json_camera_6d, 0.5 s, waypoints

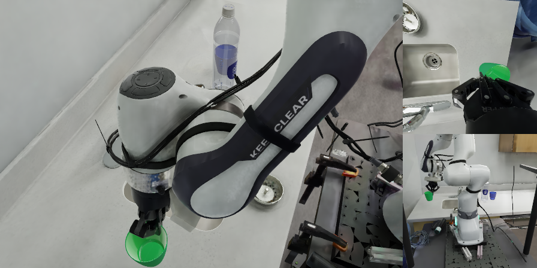R -87 183 641, -6 72 69, -40 61 -68, 3. Camera 733, 0 -63 -77
{"arm": {"position": [-0.087, 0.183, 0.641], "rotation": [0.915, 0.314, -0.255, -0.400, 0.615, -0.680], "gripper": 0.003}}

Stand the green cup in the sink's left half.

{"arm": {"position": [-0.038, 0.099, 0.740], "rotation": [0.918, 0.309, -0.248, -0.392, 0.617, -0.683], "gripper": 0.000}}
